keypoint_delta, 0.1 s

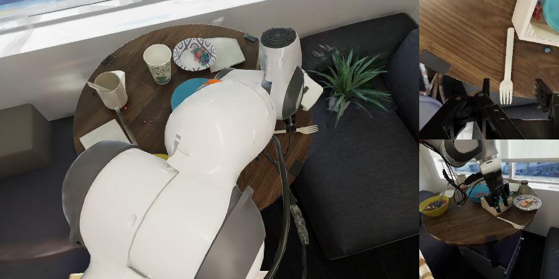R 225 777 454, 27 96 2, -5 0 100, 55. Camera 861, 0 89 45, 100 0 0

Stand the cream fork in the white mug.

R501507508496500495496500504
